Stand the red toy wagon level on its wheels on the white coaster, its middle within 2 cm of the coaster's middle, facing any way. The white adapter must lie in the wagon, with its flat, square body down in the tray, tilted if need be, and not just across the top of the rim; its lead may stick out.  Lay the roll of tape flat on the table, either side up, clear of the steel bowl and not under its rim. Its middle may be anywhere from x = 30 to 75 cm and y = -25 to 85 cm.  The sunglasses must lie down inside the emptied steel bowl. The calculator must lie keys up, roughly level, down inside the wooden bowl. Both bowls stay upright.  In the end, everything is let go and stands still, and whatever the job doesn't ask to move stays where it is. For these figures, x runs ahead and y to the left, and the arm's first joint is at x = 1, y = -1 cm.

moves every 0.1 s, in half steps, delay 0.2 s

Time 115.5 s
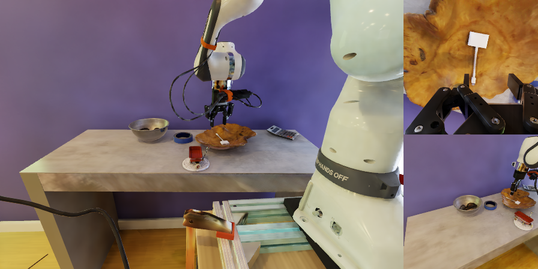C522 R516575462497599510410502457061e540432374

R512488486500512500500
R512488486500512502500
R512488486498512502500
R506488487498510502500
R500488490500506500500
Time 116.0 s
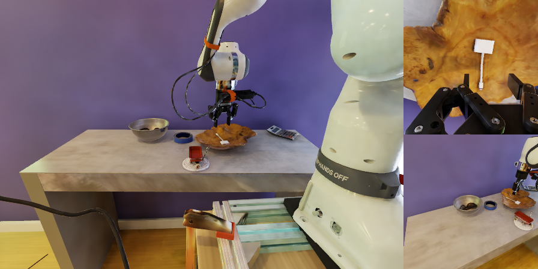C522 R520575461498600509407502462061e541431373

R496488491
R494488491
R494488491
R495488493
R495488493
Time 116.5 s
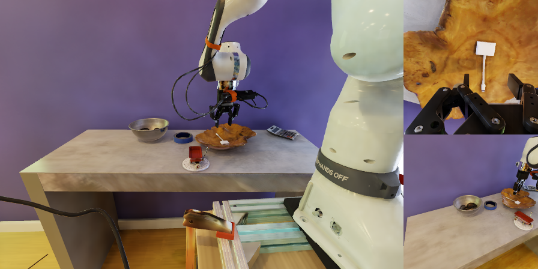C522 R521575461498600509407501464061e542431373

R497490494
R499494496
hold
hold
hold
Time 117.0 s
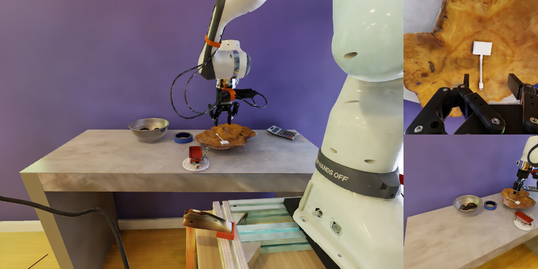C522 R520573460498599510406501465061e542430371

hold
hold
hold
R501532504498500500462
R503558506498500502462
R503566506498500502467
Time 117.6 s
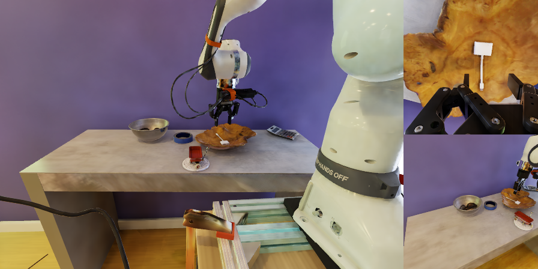C522 R521573460498599510406501465061e542430371

R502574512498498502477
R499572518500498502487
R495564525
R493550528
R493544528503496504500
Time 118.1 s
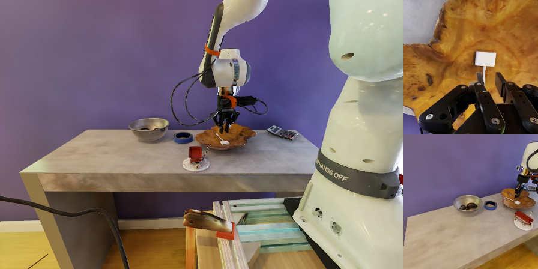C522 R522582457499600507406501466024e540433375

R493540526503496506500
R492538524503498506500
R492534522
R492534522
R492534522
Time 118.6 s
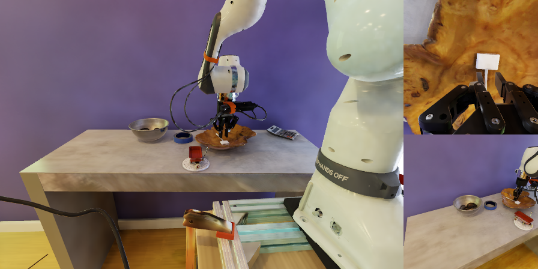C522 R522587458499600507406501466024e539437379

R492536522
R494532521
R494528521
R494522521
R493518520
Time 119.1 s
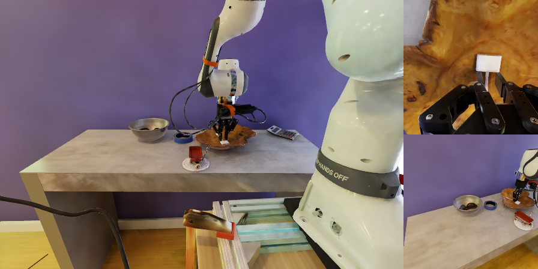C522 R522590459499600507406501466024e538439381

R493518520
R495518517
R497516515
R498512511
R499506506
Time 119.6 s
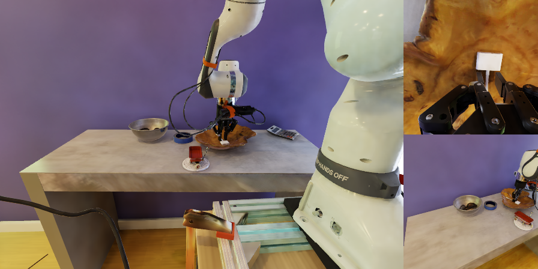C522 R521592460497600508406500466024e538440382

R496502503
hold
R500496498
R502496498
R502496498
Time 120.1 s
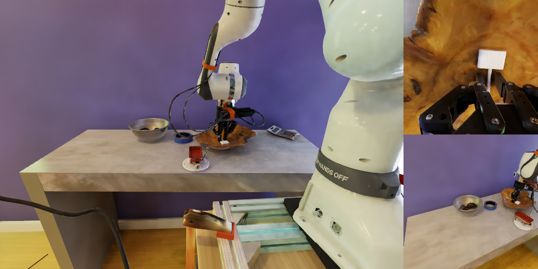C522 R521593462497600509406500465024e538442384

R502496498
R502496498
R502496498
R502496498
R502496498
R502496498
R502496498
R502496498
R502496498
R502496498
R502496498
R501498496
R501498496
R501500496
R501500496
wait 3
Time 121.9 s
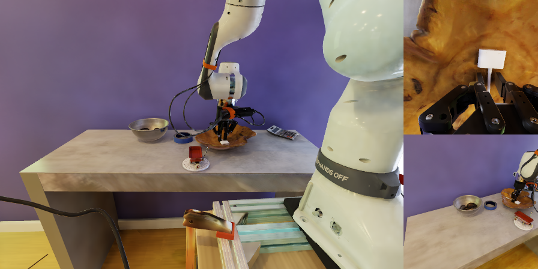C522 R521593461497600509406500465024e538442383

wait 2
R500500500500500500476
R500500500500500500476
R500500500500500500480
R500500500500500500490
hold
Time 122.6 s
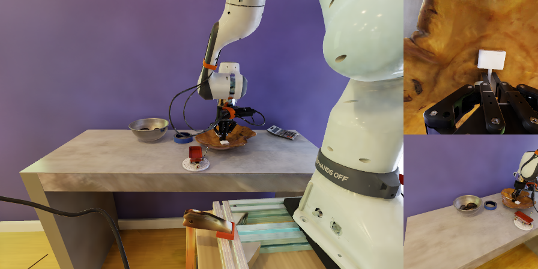C522 R521593461497600509406500465010e538442383

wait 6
R500472500
R500446500
R497408496502504500497
R496380491500508500497
R473380454502512500497
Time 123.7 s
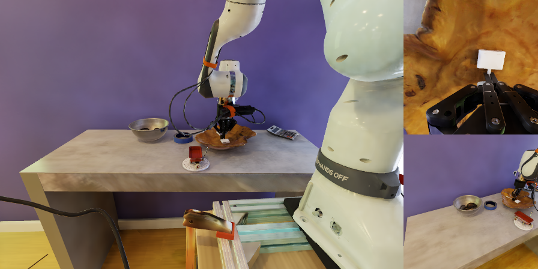C522 R521589462497599510406500465004e538439381

R453392419502516500497
R440430397502516500497
R439462389500514500497
R447482398500512500497
R469492432502508500497
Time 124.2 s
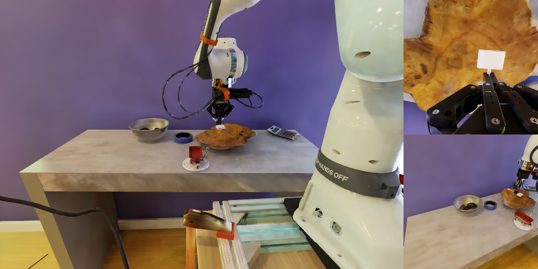C522 R514571454497599513404501471004e540428367

R469494445506508499497
R466496445506508499497
R456496437506510499497
R460496450506508499497
R458496447506508501497
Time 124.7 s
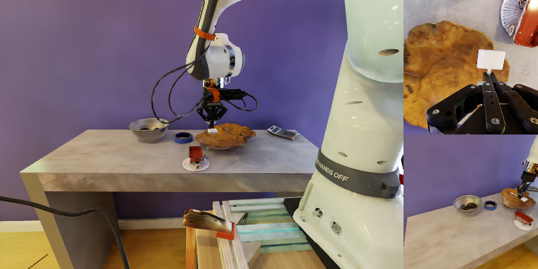C522 R505570439498599512403501476004e540424358

R458498447506508501497
R455500443506508501497
R461498452506506501497
R467508463506508501497
R475514476508508501497
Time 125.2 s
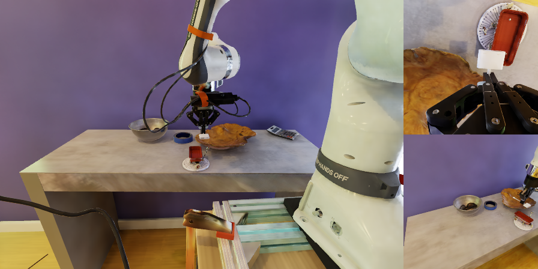C522 R497571426499599513402502479004e539422353

R481518485508508501497
R484522491508508501497
R486522499506506499497
R486524503506506499497
R485522505506506499497
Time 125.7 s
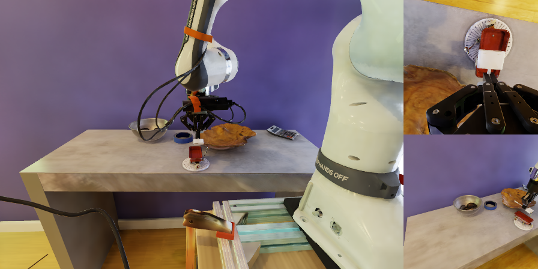C522 R493573419498599515401501483004e537422350

R483524505508506499497
R482524501506506499497
R484522503506504499497
R487518508506504499497
R488514512506504501497
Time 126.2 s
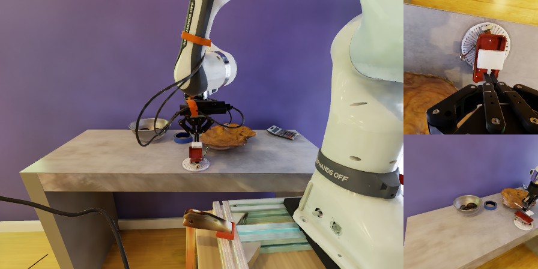C522 R492575417499599516401501485004e535423349

R490512512506504501497
R490512512
R490512512
R492510510
R494508509
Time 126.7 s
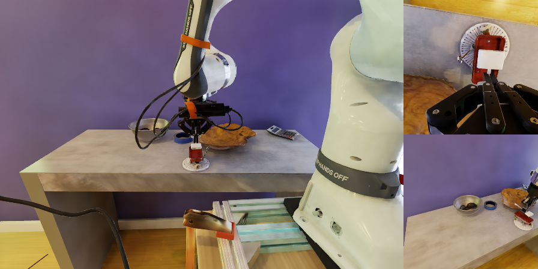C522 R491576417499599517401501486004e534424349

R493504507
R493500507
R495498505
hold
hold
